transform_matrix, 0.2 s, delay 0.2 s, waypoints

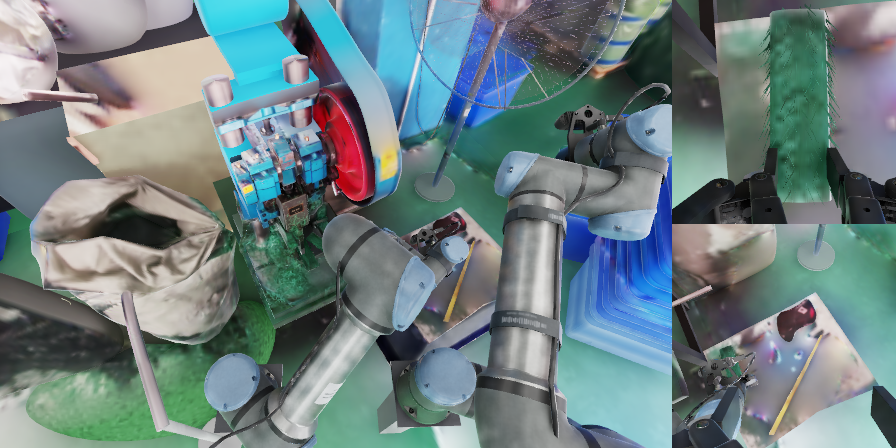R 373 -463 485, 48 -1 -87, -2 -100 0, 87. L 425 -293 -38, 32 12 -94, 35 -93 0, 35. Camera -158 22 1089, 57 -3 -82, -3 -100 1
right matrix: 0.874 -0.016 0.485 0.373 -0.013 -1.000 -0.009 -0.463 0.485 0.002 -0.874 0.485; gripper: 0.087
left matrix: 0.878 0.355 0.322 0.425 0.332 -0.935 0.124 -0.293 0.345 -0.002 -0.939 -0.038; gripper: 0.035

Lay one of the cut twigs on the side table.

right matrix: 0.874 -0.015 0.485 0.373 -0.013 -1.000 -0.009 -0.463 0.485 0.002 -0.874 0.485
left matrix: 0.883 0.343 0.320 0.474 0.321 -0.939 0.122 -0.374 0.342 -0.005 -0.940 -0.112; gripper: 0.000
